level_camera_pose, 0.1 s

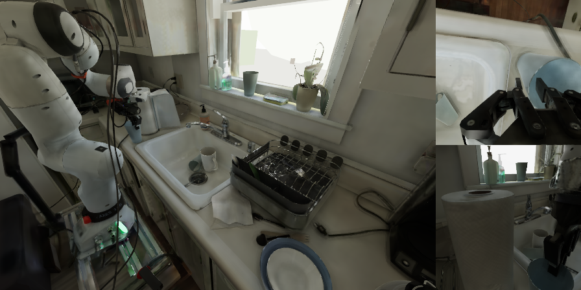R -488 458 924, -11 99 10, -75 -15 64, 25. Camera 576, -1 54 84, 100 1 0
R378614481489599510425485564025

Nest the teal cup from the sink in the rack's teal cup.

R379601480489599510425485564025
